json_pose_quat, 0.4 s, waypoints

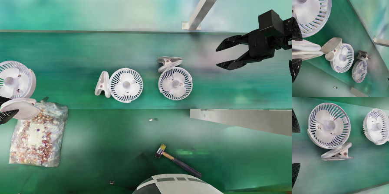R 465 -195 194, -3 55 -84, 100 -4 -6, 51. L 284 503 233, 29 -76 -58, -85 -48 21, 29. Camera 278 92 782, 7 -3 -100, 0 -100 3
{"right": {"position": [0.465, -0.195, 0.194], "rotation": [0.217, -0.695, -0.660, -0.185], "gripper": 0.051}, "left": {"position": [0.284, 0.503, 0.233], "rotation": [0.309, 0.790, -0.407, 0.340], "gripper": 0.029}}

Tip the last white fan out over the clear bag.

{"right": {"gripper": 0.052}, "left": {"position": [0.258, 0.534, 0.269], "rotation": [0.300, 0.794, -0.395, 0.350], "gripper": 0.000}}
